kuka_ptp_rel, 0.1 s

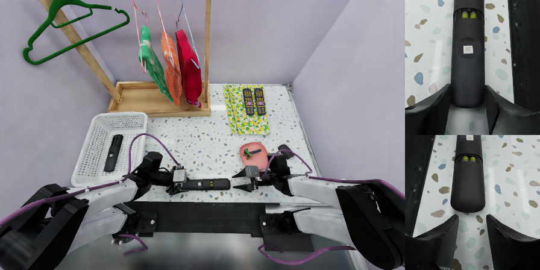R joints 11 84 13 10 -70 -62, 158 -120 28, -2 95 -30, 100 3 4, 37. L joints -26 79 12 16 54 37, 146 94 22, -1 -89 -45, -99 -4 11, 46. Camera 29 26 703, 47 0 -88, 1 -100 0

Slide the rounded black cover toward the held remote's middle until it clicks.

R: PTP_REL {A1 1.00, A2 0.39, A3 -0.25, A4 2.48, A5 0.51, A6 2.06}
R: GRIP(36.4)
L: GRIP(0.3)
